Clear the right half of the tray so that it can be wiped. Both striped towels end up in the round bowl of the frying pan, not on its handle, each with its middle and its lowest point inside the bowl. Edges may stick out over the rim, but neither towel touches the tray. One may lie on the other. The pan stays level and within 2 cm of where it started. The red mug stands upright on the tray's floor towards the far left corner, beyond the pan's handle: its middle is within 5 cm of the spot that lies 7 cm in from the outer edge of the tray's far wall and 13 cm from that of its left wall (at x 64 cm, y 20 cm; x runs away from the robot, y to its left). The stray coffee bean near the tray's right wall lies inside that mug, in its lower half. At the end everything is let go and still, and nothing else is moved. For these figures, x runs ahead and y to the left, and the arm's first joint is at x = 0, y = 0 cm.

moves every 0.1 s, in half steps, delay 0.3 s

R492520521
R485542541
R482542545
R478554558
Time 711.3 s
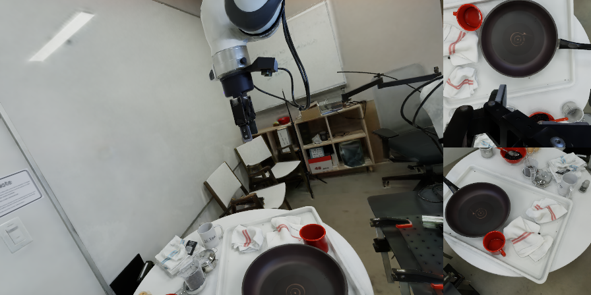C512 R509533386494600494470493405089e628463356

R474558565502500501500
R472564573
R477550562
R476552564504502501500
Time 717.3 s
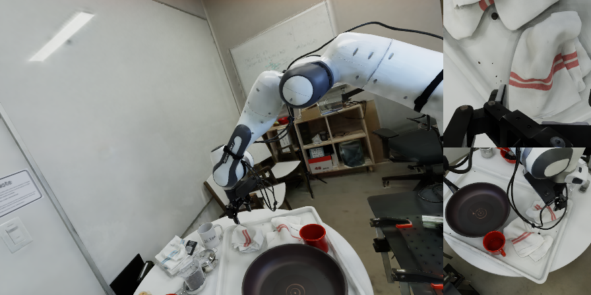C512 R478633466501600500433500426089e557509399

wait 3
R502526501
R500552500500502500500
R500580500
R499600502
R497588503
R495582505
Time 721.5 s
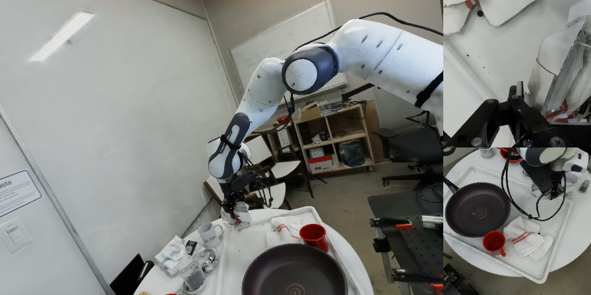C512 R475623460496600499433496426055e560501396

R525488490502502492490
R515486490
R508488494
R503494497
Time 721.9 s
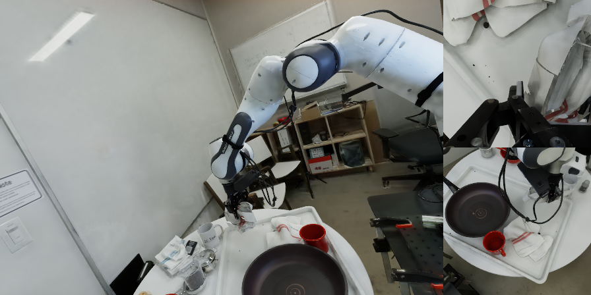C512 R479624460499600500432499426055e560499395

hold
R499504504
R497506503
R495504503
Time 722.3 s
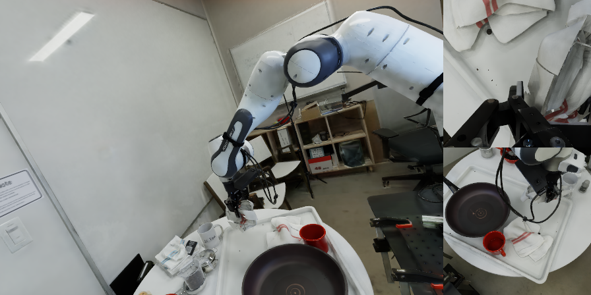C512 R481621458500600500432500427055e561497394

R495504503
R495504503
R495504503
R495504503
R495504503
R495504503
R495504503
R495502503
R495502503
R495500505
R495500503
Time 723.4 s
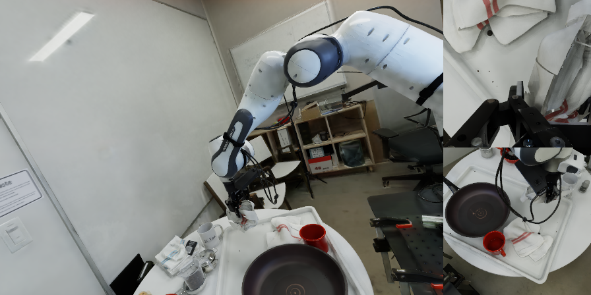C512 R481622458501600500432500427055e561497394

R495500503
hold
R503494472500506500490
R507488442500512500490
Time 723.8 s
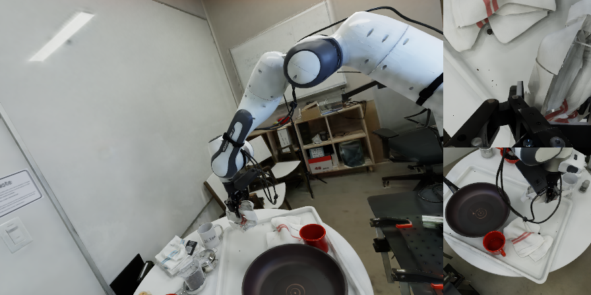C512 R480622459501600500432500427055e561498394

R507486442500512500490
R515480423500516500490
R522472413501522502490
R529468402501528502490
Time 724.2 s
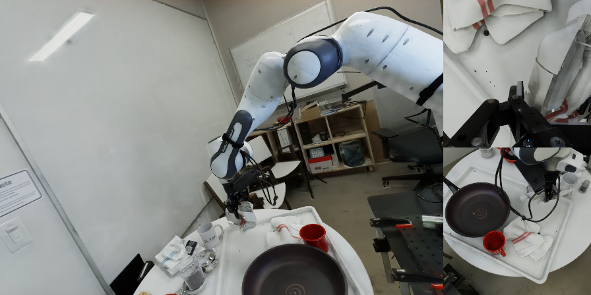C512 R479623455501600499430500429055e561497392

R531472423501522502490
R534472420501526502490
R535476418501530502490
R535478410501534502490
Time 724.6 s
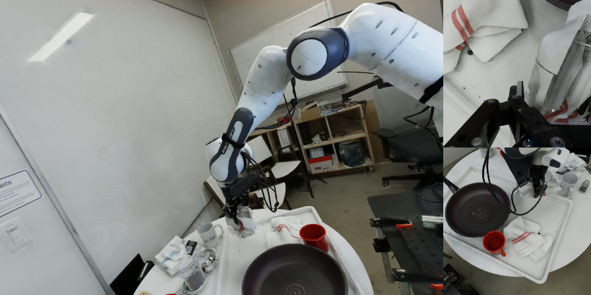C512 R479621443501600499423500436055e561493387

R533480399501536502490
R535480393501538502490
R536482398501538502490
R536484398499538504490
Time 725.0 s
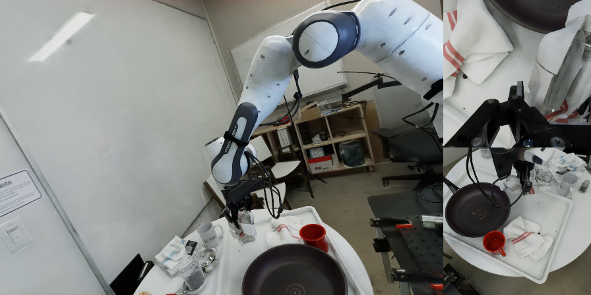C512 R480619432502600499415501448055e563488381

R537486400499538504490
R538488398499538504490
R532488426499528504490
R532496426499524504490
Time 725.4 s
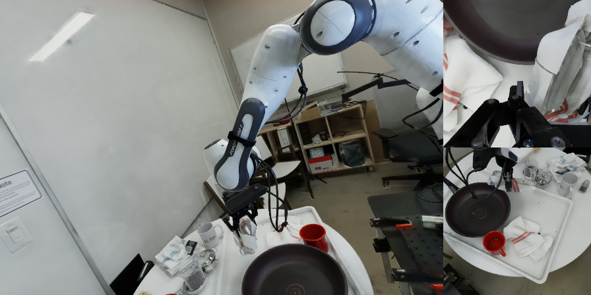C512 R482619417502600500407502463055e565484375

R531502423499524504490
R534510414499526504490
R529506431499522504490
R528518433499516504490
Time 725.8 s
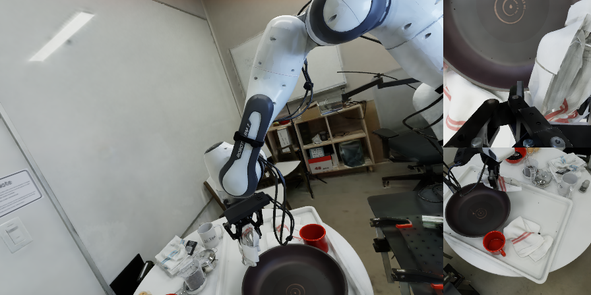C512 R483620406502600500403502475055e567482370

R527530437499510504490
R528544433499508504490
R523536446499506504490
R518550457499506504490
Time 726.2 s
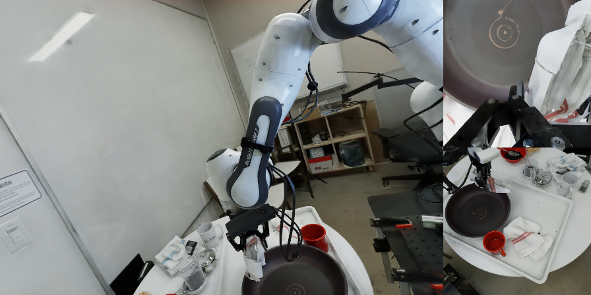C512 R485624396502600500402502481054e566481366

R515556469499506504490
R515562477499506504490
R513560481499506504490
R510546484497506503490
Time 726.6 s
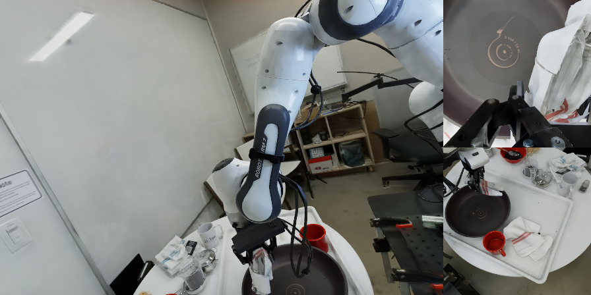C512 R486630389502600500402502482054e564483364

R509536488497506503490
R506526493497506503490
R503522497499504504490
R501520498
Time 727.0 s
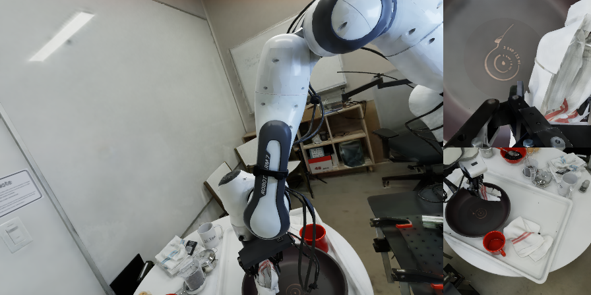C512 R488639386502600500402502482054e560487363

R501520498
R501520498497504503490
R501520498497504503490
R500516500497504503490
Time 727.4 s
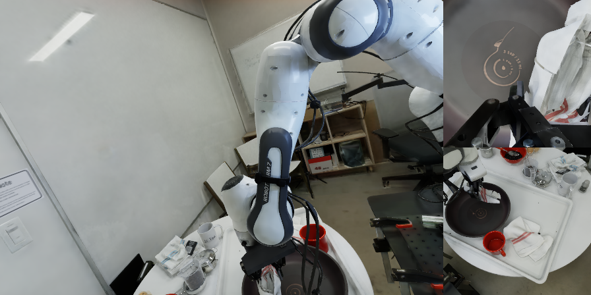C512 R488642386502600501402502482054e558489363

R500510500497504503521
R500504500497504503521
R500502500497504503521
R502500499497504503514
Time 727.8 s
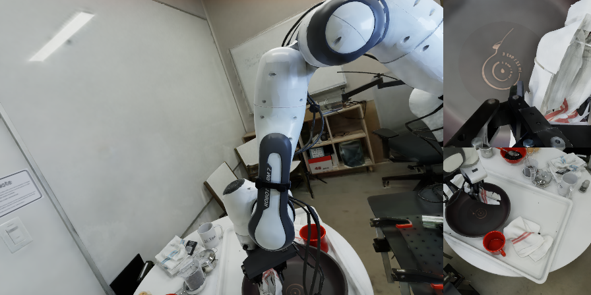C512 R488644386502600501402502483054e557491364

hold
R504500499
R506500500
R506500500
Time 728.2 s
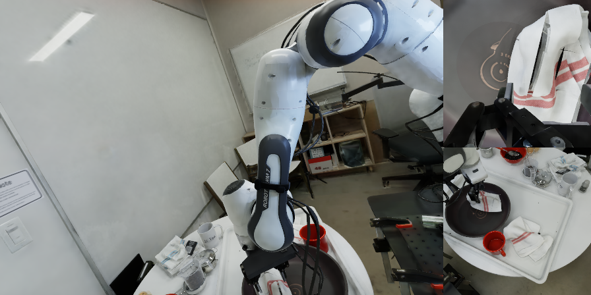C512 R487644386501600500401501485076e556491364

R506500500
R506500500
R504498499
hold
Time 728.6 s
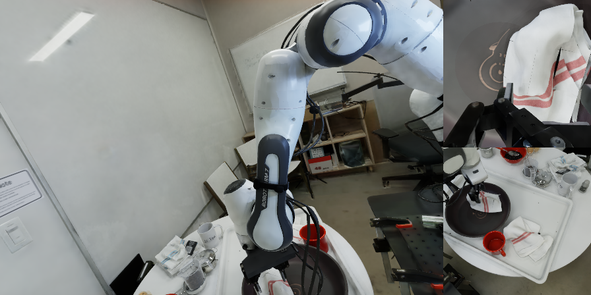C512 R488645386501600499401500485076e556491364

hold
R500496500
R500496500
R500496500
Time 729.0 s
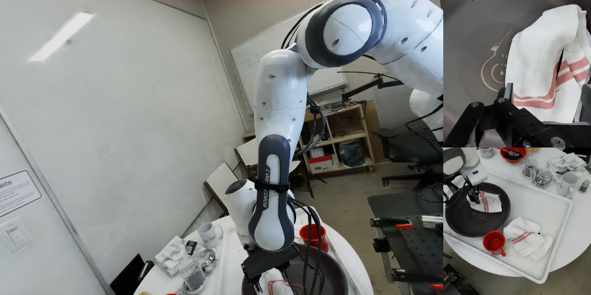C512 R488645386500600499401500485076e557491364

R500496500
R500496500
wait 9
R500470500
R500438500
R505400512
R515372523
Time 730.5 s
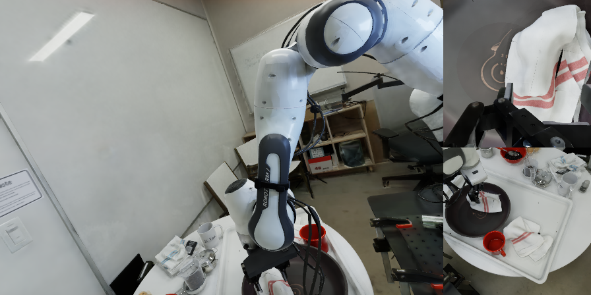C512 R488644386500600499401500485076e558489364

R529388547501502496500
R539414564501506496500
R547444579502508494500
R549474586502514494506
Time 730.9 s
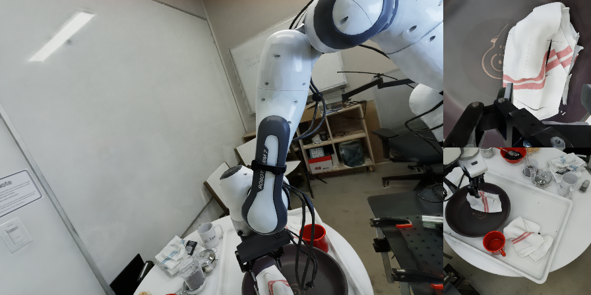C512 R487630389498600499401498486076e564483365

R546490591502516494506
R541498592502520494500
R528500564502514494500
R525500563499516496500
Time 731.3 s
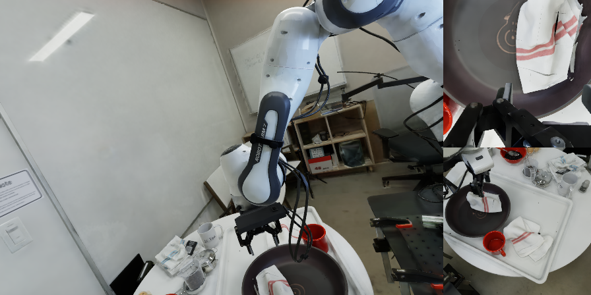C512 R493623402498600499400498493082e571478367

R524502565499520496500
R529504578499524496500
R520504563499520496500
R519506567499522496507
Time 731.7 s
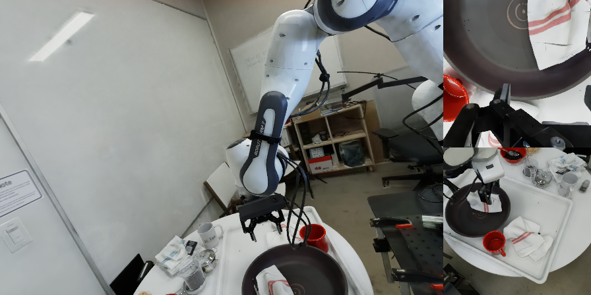C512 R497623413498600500400498501082e572478371

R516506571499524496507
R517508583499528496505
R509510567499522496500
R509512573499524496500
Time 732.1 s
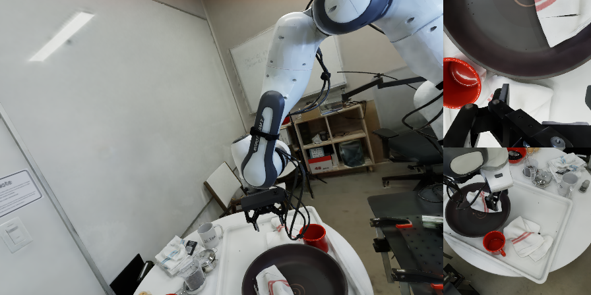C512 R502622423498600500401498512089e573478374

R510514577499526496500
R513514589499530496500
R508514571499524496500
R509516575497524495500
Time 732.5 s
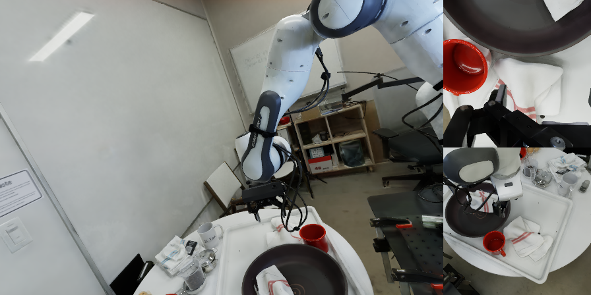C512 R506622433498600500403498523089e573479377

R510516577497524495500
R513518590499526496500
R507516572500522494500
R508524571500520494500
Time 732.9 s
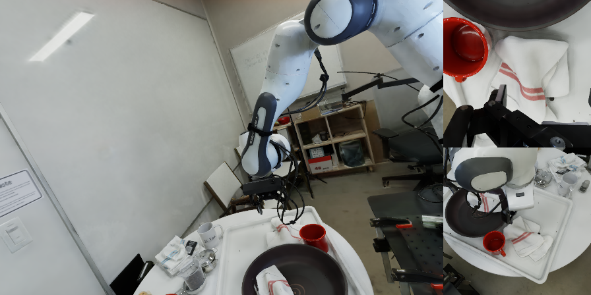C512 R510622444498600500406498533089e572480381

R503528565499518496500
R503532565499516496500
R504532561497514495500
R500528552497510495500
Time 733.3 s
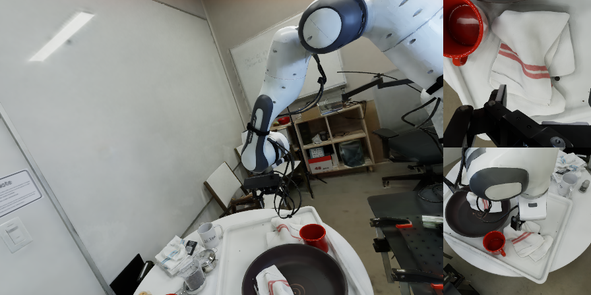C512 R513624454498600500409498542089e571483384

R494530538497508495500
R490532528499504496500
R488534520
R487534517
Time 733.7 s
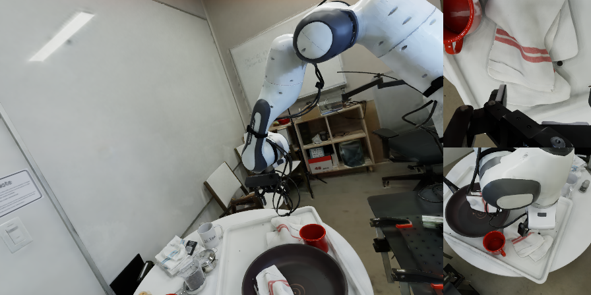C512 R516626461498600500412498547089e569486388

R487532517
R488532520
R488532522
R487526519
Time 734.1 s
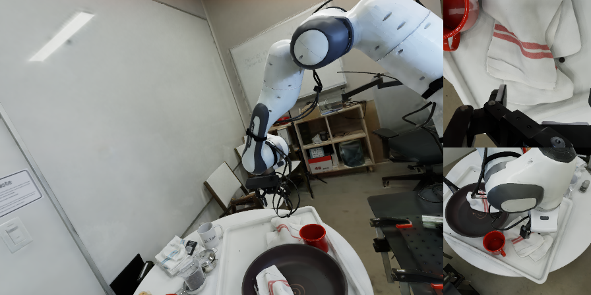C512 R516629462499600500412500548089e567488389

R485522517
R484518514
R484514514
R484514514
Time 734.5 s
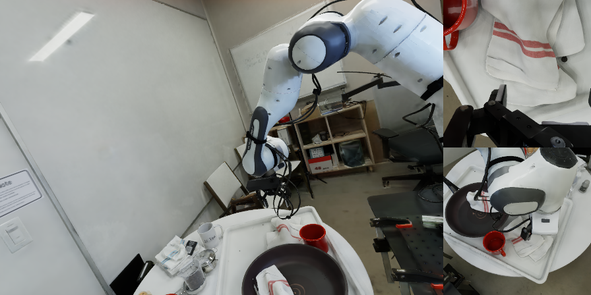C512 R517631463500600499412500548089e566489390

R489512511
R494512509
R497506503
hold
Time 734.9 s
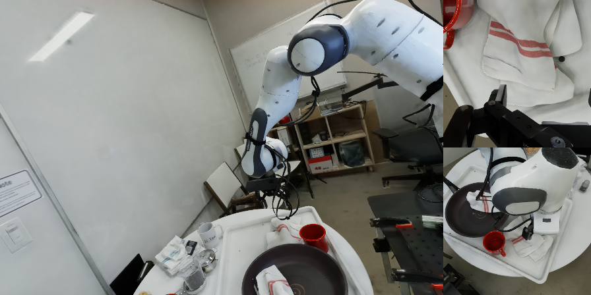C512 R515632464500600500412500548089e565491391

hold
R501496498
R501496496
R503496497
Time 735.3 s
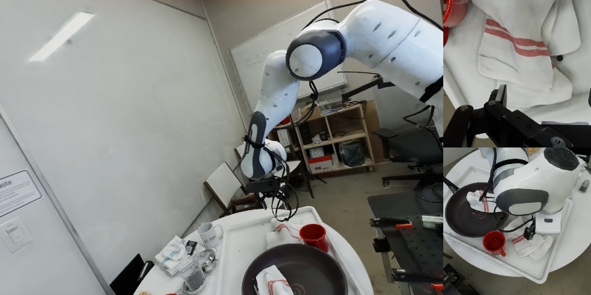C512 R515634465500600500412500548089e564492391

R503496497
R503496497
R503496497
R503496497
R503496497
R503496497
R501496496
R501496496
R501496496
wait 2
R502502499
R502502499
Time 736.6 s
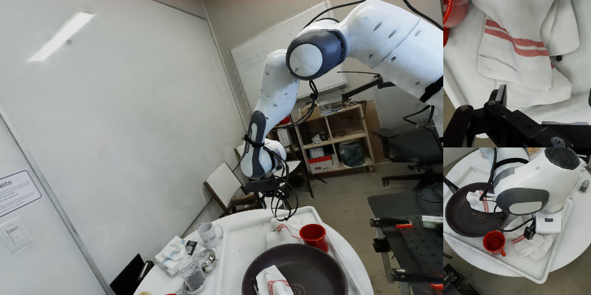C512 R514633465500600500412500548089e564492391

hold
hold
hold
hold
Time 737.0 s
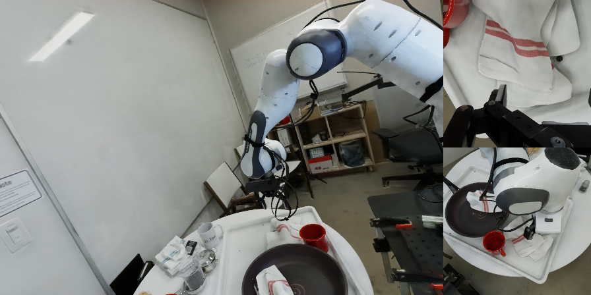C512 R515633465500600500412500548089e564492391

R500522500
R501546502
R501572504
R499596510
R495602517
R492600523
R487584525
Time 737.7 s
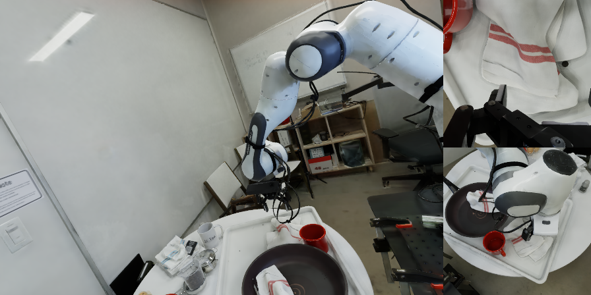C512 R516639463500600497412502548089e563494393

R484570527
R483548526
R483532524
R484522522505500503460
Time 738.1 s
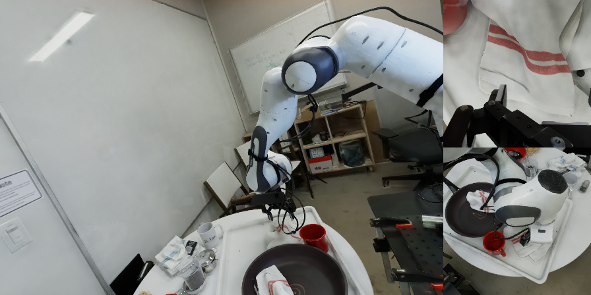C512 R517650462501600497412502548089e560500396

R486518521505500503460
R487518519505500503460
R488518520505500503460
R491518516504500501460
